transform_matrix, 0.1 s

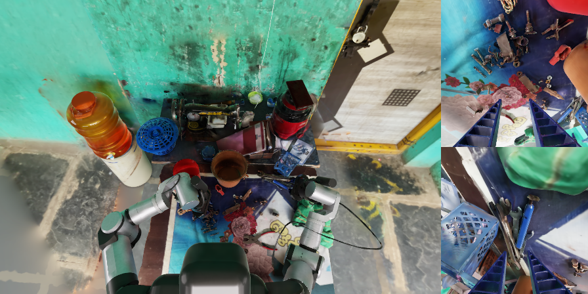R 512 -380 79, 47 14 -87, -84 36 -40, 30. L 383 17 156, 8 -21 -97, 95 -28 14, 41. Camera 33 -45 1310, 50 1 -87, -1 -100 -1
right matrix: -0.256 -0.843 0.474 0.512 -0.923 0.358 0.140 -0.380 -0.288 -0.402 -0.870 0.079; gripper: 0.030
left matrix: 0.303 0.950 0.077 0.383 0.936 -0.282 -0.210 0.017 -0.178 0.135 -0.975 0.156; gripper: 0.041

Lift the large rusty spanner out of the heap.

right matrix: -0.298 -0.832 0.468 0.520 -0.904 0.404 0.143 -0.382 -0.308 -0.380 -0.872 0.075
left matrix: 0.254 0.966 0.049 0.381 0.944 -0.237 -0.228 0.003 -0.209 0.105 -0.972 0.155; gripper: 0.040
